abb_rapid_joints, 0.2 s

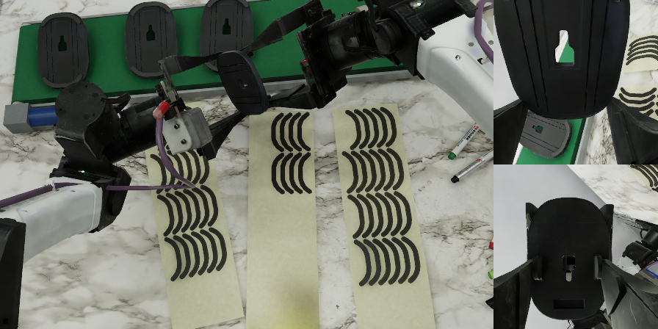R joints 28 123 109 -41 -46 89, 392 58 205, 3 83 -55, -72 -36 -59, 64. L joints -11 97 39 59 52 35, 398 107 168, 45 -89 -1, -73 -36 -58, 80. Camera 4 0 852, 38 10 -92, 4 -99 -9
T_ROB_R: MoveAbsJ [27.6,123.0,109.3,-40.7,-46.1,89.4], vmax, fine, tool0;
T_ROB_R: g_MoveTo 64.5;
T_ROB_L: MoveAbsJ [-10.9,97.1,39.1,58.6,52.3,34.9], vmax, fine, tool0;
T_ROB_L: g_MoveTo 79.9;

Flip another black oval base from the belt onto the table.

T_ROB_R: g_MoveTo 50.6;
T_ROB_L: g_MoveTo 60.9;
